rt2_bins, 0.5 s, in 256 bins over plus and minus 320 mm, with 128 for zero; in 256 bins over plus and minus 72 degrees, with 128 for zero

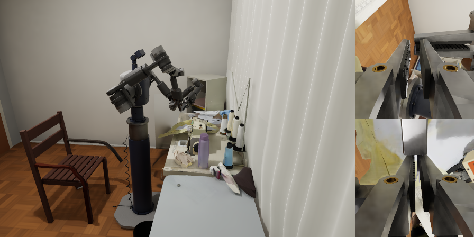R 356 36 266, 17 34 -93, 89 -45 0, 5. L 369 65 263, -42 -83 -38, -17 -33 93, 10. Camera 531 -1772 849, -10 93 -34, 99 11 0

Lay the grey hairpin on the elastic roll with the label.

0 128 128 128 128 128 128 249 128 128 128 128 128 128 255
